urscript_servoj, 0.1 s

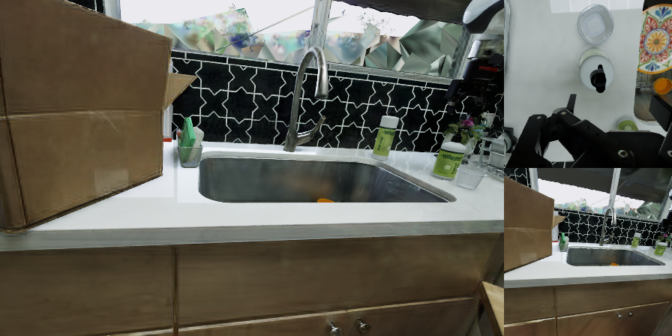R joints -16 10 -51 -96 11 104 -20, 532 285 461, 1 2 -100, -65 76 1, 88. Camera -517 424 489, 81 49 -32, 54 -83 10
servoj([-0.2713, 0.1805, -0.8975, -1.6834, 0.1834, 1.8216, -0.3420])
rq_move(0)

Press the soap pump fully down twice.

servoj([-0.2981, 0.2259, -0.9069, -1.6123, 0.1996, 1.7642, -0.3596])
